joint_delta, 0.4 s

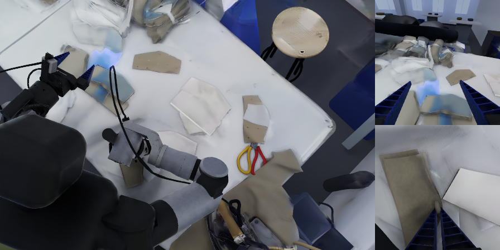R joints -50 -39 70 -121 -44 89 -40, 235 -72 21, 12 8 -99, 62 -78 1, 9. L joints 11 10 -1 -134 18 40 94, 441 203 207, 95 -17 -25, -17 -98 5, 103. Camera 60 -322 1274, 26 9 -96, 34 -94 0

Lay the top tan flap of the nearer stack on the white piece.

R462455452448422532465491
